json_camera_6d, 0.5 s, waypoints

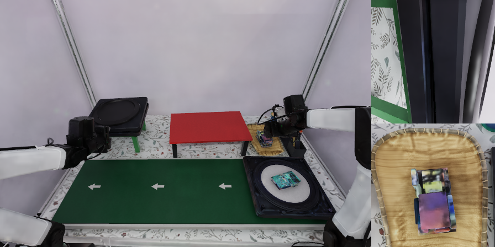R 396 40 845, 0 24 97, 100 -4 1, 78. L -321 43 781, 4 -21 98, 0 -98 -21, 40. Camera 667, -2 -80 -60
{"right": {"position": [0.396, 0.040, 0.845], "rotation": [-0.040, -0.971, 0.238, 0.999, -0.038, 0.012], "gripper": 0.078}, "left": {"position": [-0.321, 0.043, 0.781], "rotation": [-0.999, -0.005, 0.043, -0.004, -0.977, -0.212], "gripper": 0.040}}

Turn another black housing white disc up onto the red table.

{"right": {"position": [0.396, 0.040, 0.845], "rotation": [-0.040, -0.970, 0.238, 0.999, -0.038, 0.012], "gripper": 0.078}, "left": {"position": [-0.325, 0.031, 0.784], "rotation": [-1.000, 0.012, 0.012, -0.015, -0.974, -0.227], "gripper": 0.039}}
